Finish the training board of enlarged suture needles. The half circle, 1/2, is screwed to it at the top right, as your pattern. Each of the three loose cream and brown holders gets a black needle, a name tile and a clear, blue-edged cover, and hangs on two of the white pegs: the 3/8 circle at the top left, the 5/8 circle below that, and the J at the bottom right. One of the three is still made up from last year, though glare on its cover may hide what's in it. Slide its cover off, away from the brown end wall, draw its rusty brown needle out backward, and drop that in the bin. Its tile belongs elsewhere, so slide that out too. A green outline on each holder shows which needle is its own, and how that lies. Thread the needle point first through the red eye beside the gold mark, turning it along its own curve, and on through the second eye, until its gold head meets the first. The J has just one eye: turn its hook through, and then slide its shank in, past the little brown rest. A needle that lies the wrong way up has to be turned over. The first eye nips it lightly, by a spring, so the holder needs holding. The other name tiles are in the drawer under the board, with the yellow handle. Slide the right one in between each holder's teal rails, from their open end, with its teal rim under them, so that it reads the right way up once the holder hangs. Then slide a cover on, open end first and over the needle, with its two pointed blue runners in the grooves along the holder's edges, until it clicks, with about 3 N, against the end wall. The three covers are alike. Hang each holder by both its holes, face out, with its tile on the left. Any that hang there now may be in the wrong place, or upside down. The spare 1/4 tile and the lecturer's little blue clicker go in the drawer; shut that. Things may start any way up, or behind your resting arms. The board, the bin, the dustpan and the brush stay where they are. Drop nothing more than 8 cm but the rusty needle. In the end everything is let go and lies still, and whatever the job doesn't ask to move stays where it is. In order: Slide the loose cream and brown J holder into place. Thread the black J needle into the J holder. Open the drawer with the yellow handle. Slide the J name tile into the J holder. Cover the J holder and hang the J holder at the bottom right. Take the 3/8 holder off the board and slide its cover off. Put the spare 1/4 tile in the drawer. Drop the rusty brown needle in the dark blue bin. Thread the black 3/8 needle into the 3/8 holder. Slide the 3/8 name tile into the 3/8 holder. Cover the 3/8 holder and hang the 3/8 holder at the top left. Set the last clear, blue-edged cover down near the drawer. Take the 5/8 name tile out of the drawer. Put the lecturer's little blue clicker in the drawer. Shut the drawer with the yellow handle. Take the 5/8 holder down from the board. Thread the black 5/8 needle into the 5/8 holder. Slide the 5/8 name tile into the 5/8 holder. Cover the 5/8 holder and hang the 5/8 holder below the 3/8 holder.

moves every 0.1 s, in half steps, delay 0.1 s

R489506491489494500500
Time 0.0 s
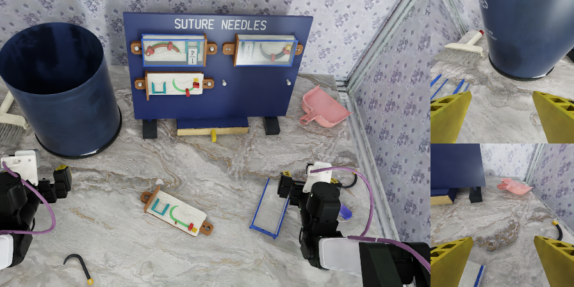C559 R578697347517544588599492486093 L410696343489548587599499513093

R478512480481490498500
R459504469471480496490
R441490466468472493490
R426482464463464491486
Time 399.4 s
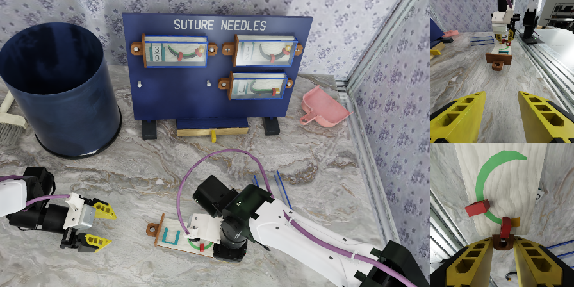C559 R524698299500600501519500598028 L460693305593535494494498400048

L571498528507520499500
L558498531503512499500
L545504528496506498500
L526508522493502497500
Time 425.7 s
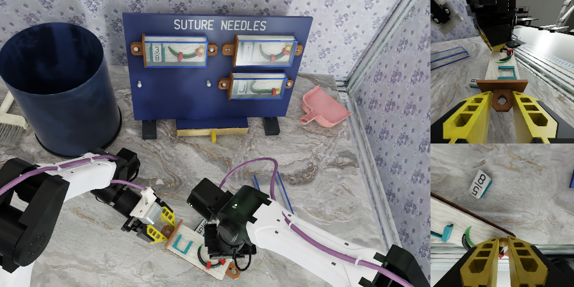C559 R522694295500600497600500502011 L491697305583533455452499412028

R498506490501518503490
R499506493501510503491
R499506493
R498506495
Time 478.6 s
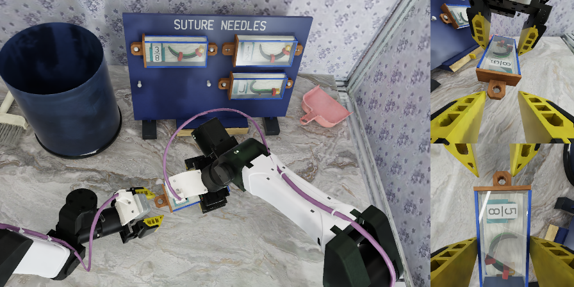C559 R504689331467593516462471588070 L483694321584531545545509411048

R430300762650544561490 L527520437481528498500
R425288779663548567490 L532518429480534496500
R417288778665544572490 L536518426480536496500
R439330726643536556490 L511510463489518500500
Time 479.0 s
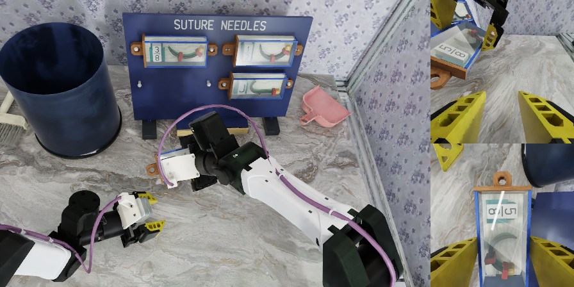C559 R497679351459576550474438574070 L486696316587532537538504408048

R464390667610530538490 L499504491
R487434623583526524490 L497500503
R503440584560520517490 L494496508
R510428559548516514490 L495494511504494500500
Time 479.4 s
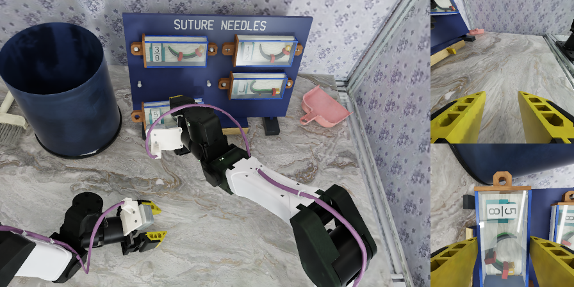C559 R488673373455542579491410543070 L487698312589534529532498405048

R514424543540514513490 L498494510504496500500
R516434533532514511490 L498494510504496500500
R518448529525512508490 L498494510504496500500
R521456526521512507490 L498494510504496500500
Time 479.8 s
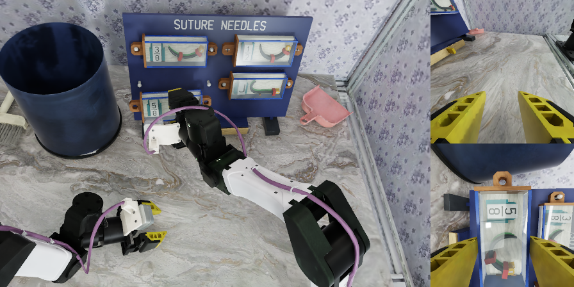C559 R487669376454532583494406533070 L487698312589534529532498405048

R521460526519512506490 L499494508504496500500
R520462526518512508490 L499494508504496500500
R515464521518510508490 L499494508
R511468515515508506490 L499494506
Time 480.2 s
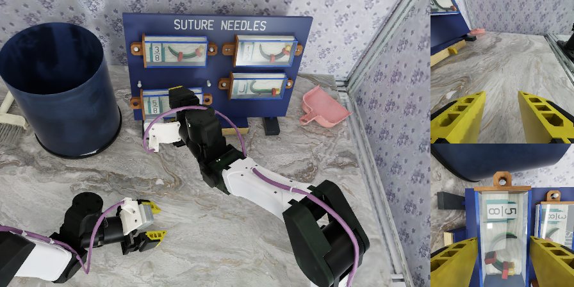C559 R488667377456529585495405530070 L487698313589534530533499406048

R510474513510506507490 L500494504
R506484507507504505490 L501494503
R503492503 L501496503
hold
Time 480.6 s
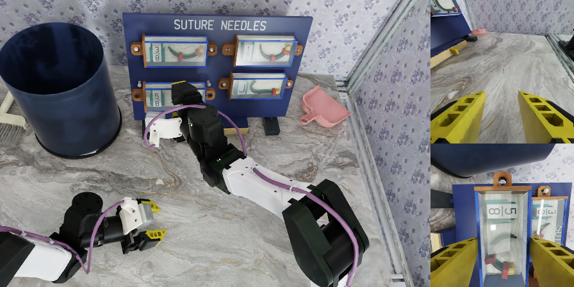C559 R489664379458523588498403525070 L486697313589534531534500406048

hold
R499506497
R499506497
R499506497
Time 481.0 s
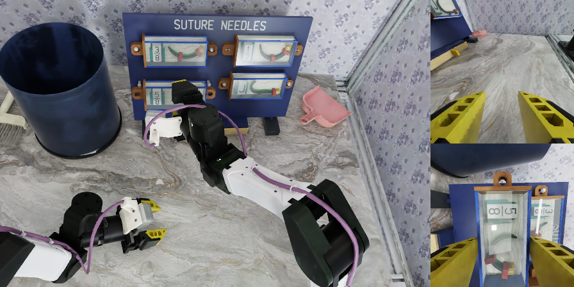C559 R489663379458522588498403524070 L487697313589533532534500406048

R499506497
R499504497
R499504497
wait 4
R499504508
R498508519498498499490
R498512530
R499508539
R497494538
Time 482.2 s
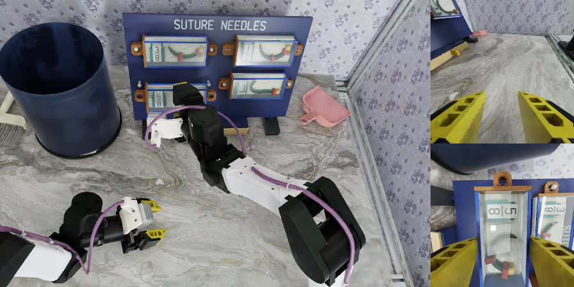C559 R490668381460525588497403526070 L487697313589533532534500406048

R493482532503494503490
R490478519505492504490
R486478512503492503490
R486482507504494502490
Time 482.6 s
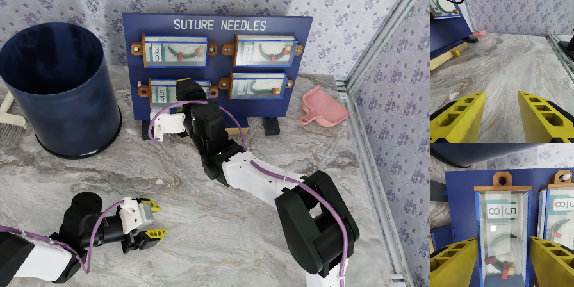C559 R491669385461525589498403526070 L487697313589533532534500406048

R484480506504494502490
R486480507504494502490
R485478505504494502490
R488480503504494502490
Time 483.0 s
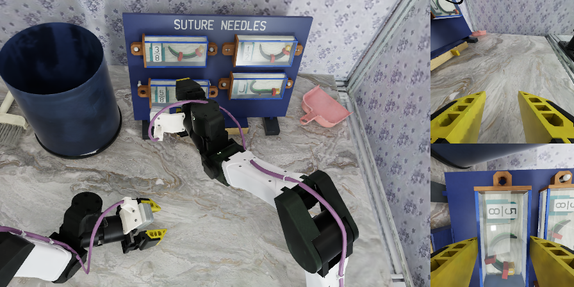C559 R490668386459524588499403525070 L487697313589533532534500406048

R493490501
hold
hold
hold
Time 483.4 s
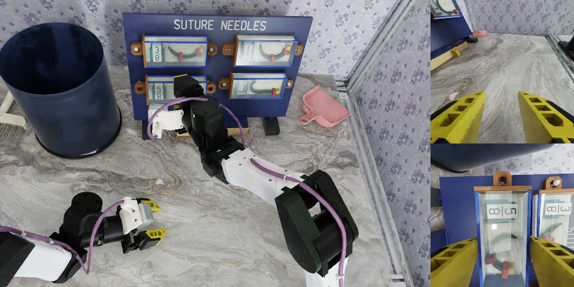C559 R489666386457522588499403524070 L487697313589533532534500406048

hold
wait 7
R499502506
R498504510
R498502510
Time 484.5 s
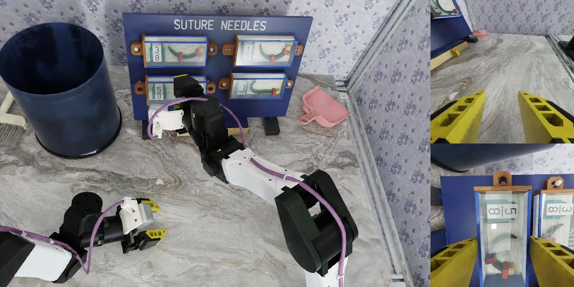C559 R489667386457523588498403524070 L487697313589533532534500406048

R498502504
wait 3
R499504506
R498506510
R499506513
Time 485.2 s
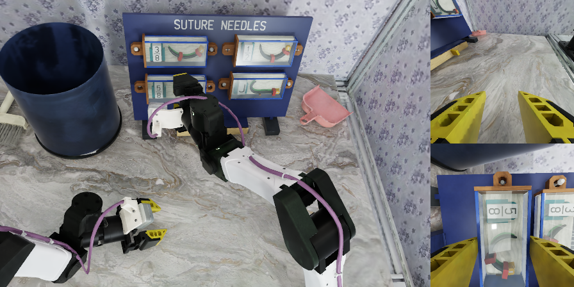C559 R489667388457523588498403524070 L487697313589533532534500406048

R499508513498498499490
R500506515
R499506513
R498506514
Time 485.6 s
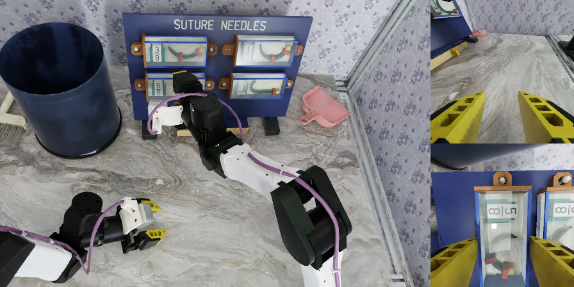C559 R489668390457523587498403524070 L487697313589533532534500406048

R498504514498500499490
R498502510
R500500500
hold
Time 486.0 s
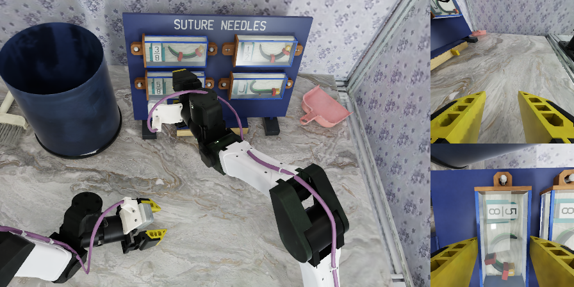C559 R488668391457524587498403525070 L487697313589533532534500406048

R501500498
R502500496
R501500494
R501500492
R501500492
R501500492
R501500492
R501500492
R501500492
R501500492
R502500494
R502498494
R503498497
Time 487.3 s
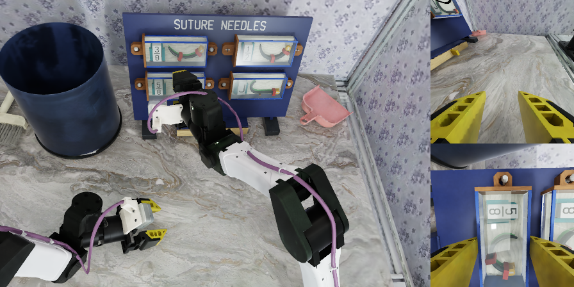C559 R489669391457524587498403525070 L487697313589533532534500406048

R503496497
R503498497
R503498497
R503500497
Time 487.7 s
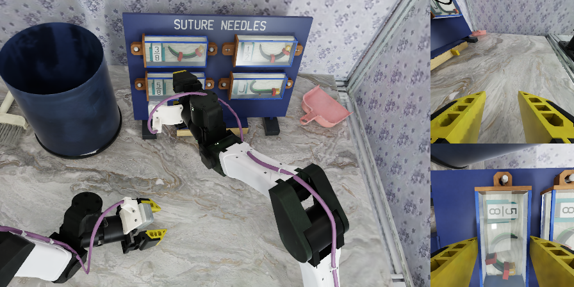C559 R489669391457523587498403525070 L487697313589533532534500406048

R502504496
R501504498
R501502498
R501504498498500499514
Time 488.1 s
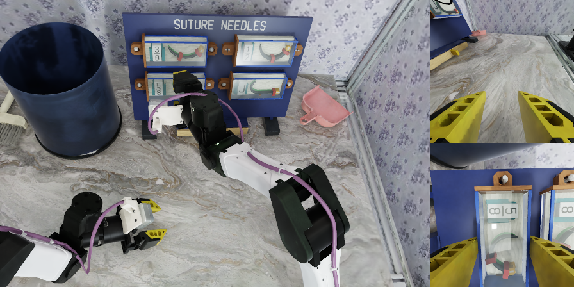C559 R489669391457523587498403524070 L487697313589533532534500406048

R501504498498500499511
R501504498498500499508
hold
hold
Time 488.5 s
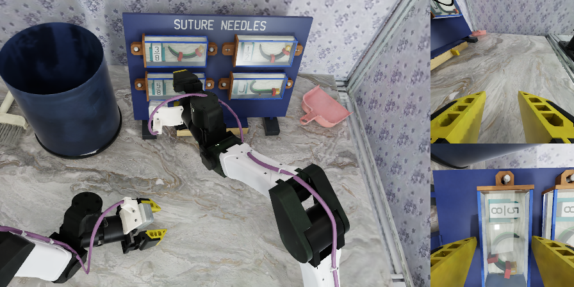C559 R489669391457523587498403525081 L487697313589533532534500406048

hold
R503492482
R507488464
R510482435
R507474418
R499472410
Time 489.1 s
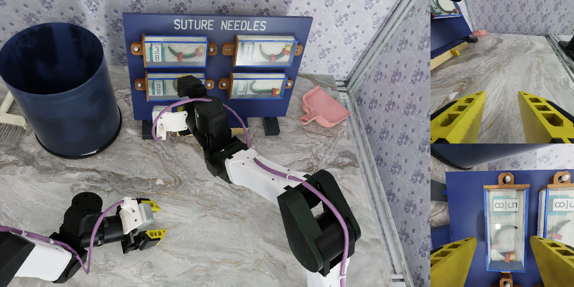C559 R492668384457526587496404527081 L487697313589533532534500406048

R496470418
R499476441505504504500
R501486461503506503500
R503494484501506503500
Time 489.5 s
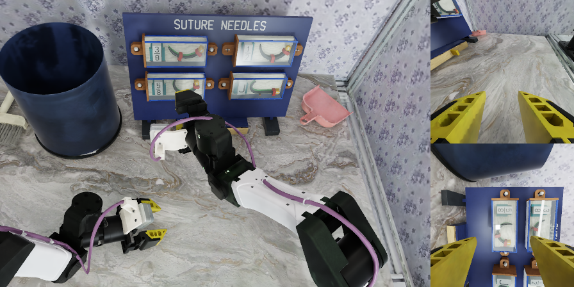C559 R492664370455525586496404526081 L487697313589533532534500406048

R501500494501506503500
hold
hold
hold
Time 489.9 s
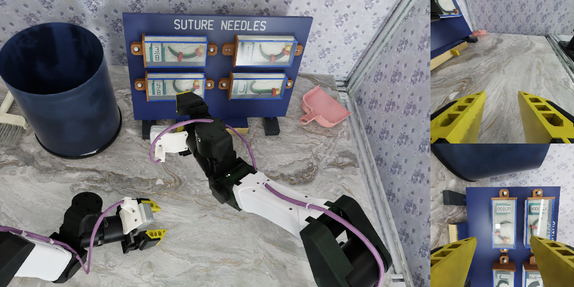C559 R492663369456525586496404526081 L487697313589533532534500406048

R496500500
R496500500
hold
hold
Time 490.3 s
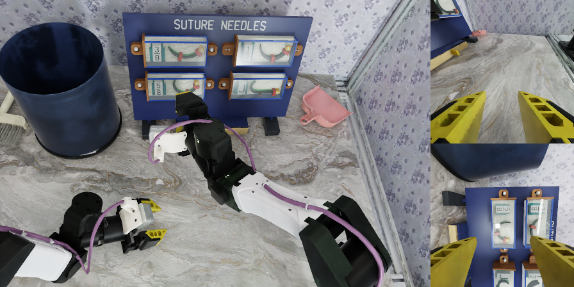C559 R492663369457524587498403525081 L487697313589533532534500406048

R499506502
R499506502
R497508501
R498508499
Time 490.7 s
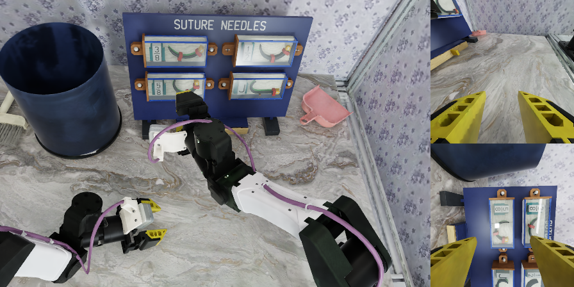C559 R492662369457523587498403525081 L487697313589533532534500406048

R498508499
R499508502
R499508502
R499508502
R499508502
R499508502
R499508502
R499508502
R500508500
R500506500
R500506500
R500504500
R500504500
hold
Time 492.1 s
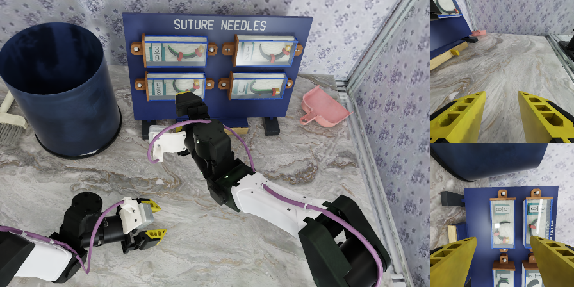C559 R492663369457524587498403525081 L487697313589533532534500406048

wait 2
R515498485
R530496469
R557490442
R578456424507498505500
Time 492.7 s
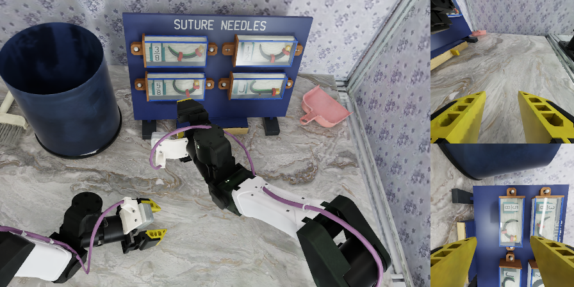C559 R494669366458529586495405529081 L487697313589533532534500406048

R577424426513498510500
R566416437514498513500
R548434459513498510500
R535456469508498506500
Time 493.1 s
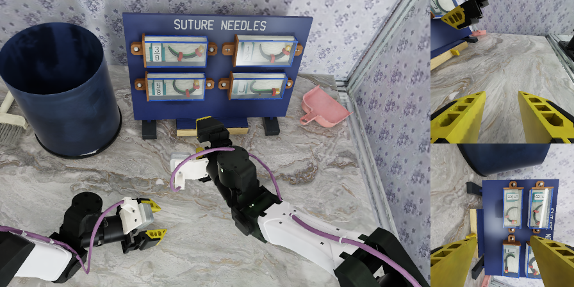C559 R505665354459528587496404529081 L487697313589533532534500406048

R518468484507496505500
R510470491507496505500
R507468494507496505500
R507466494507496505500
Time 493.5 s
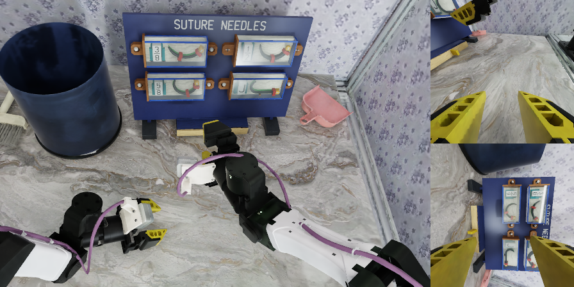C559 R508665352459527587496404528081 L487697313589533532534500406048

R506466496507496505500
R504464495507496505500
R504470495507496505500
R502482496
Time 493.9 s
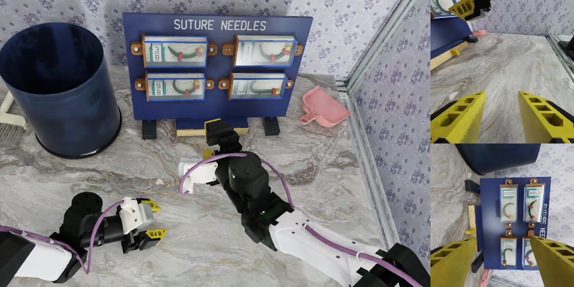C559 R509661351458524587498403526081 L487697313589533532534500406048

R501496498
hold
hold
hold
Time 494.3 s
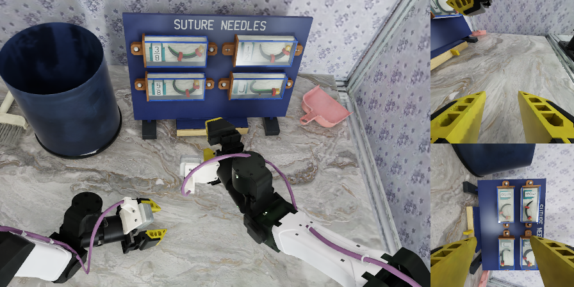C559 R509661351457524587498403526081 L487697313589533532534500406047

hold
hold
hold
hold
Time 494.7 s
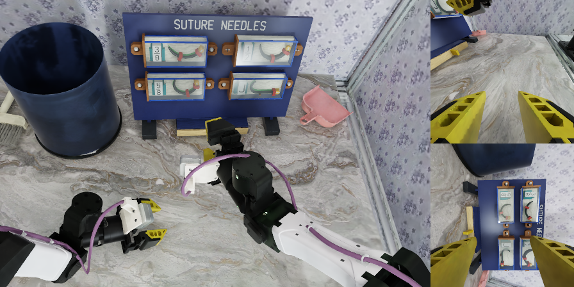C559 R509661351457524587498403525081 L487697313589533532534500406047

hold
hold
hold
hold
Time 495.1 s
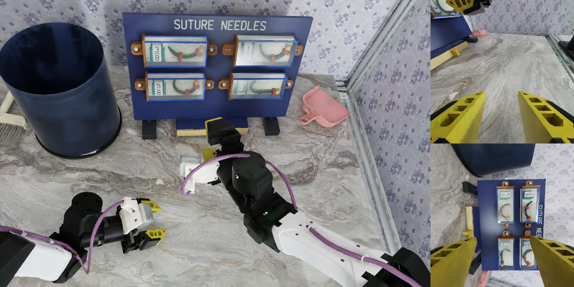C559 R509661351457524587498403525081 L487697313589533532534500406047

hold
hold
hold
hold
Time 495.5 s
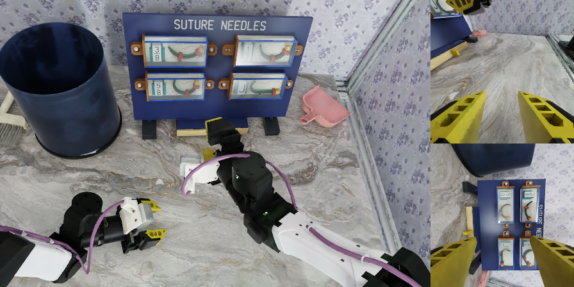C559 R509661351457524587498403525081 L487697313589533532534500406047

done
